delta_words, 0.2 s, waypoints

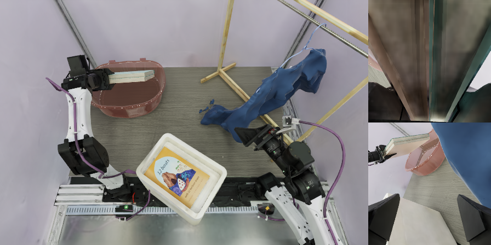R 205 653 336, -50 5 87, 62 72 31, 89. L -336 670 608, -1 69 73, -5 -73 68, 36. Camera 956, -2 87 49, 100 2 0

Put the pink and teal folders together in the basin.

R right 0 tipaway 0 L left 5 down 17 away 30 tipaway 2 ccw 3 tipleft 2 close 11
